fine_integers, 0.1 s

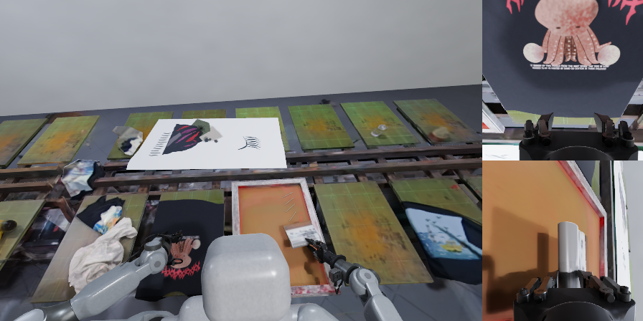R 366 -354 95, 77 39 -51, 52 8 85, 32. L 449 283 149, 71 -2 -71, 2 100 0, 63. Camera -114 -34 1176, 70 -3 -71, -7 -100 -3
36636,-35391,9515,14173,19290,12231,3167,44889,28300,14863,222,23571,-120,6332

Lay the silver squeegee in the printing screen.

37785,-29533,6768,12365,21246,13154,0,44883,28298,14858,213,23563,-126,6391
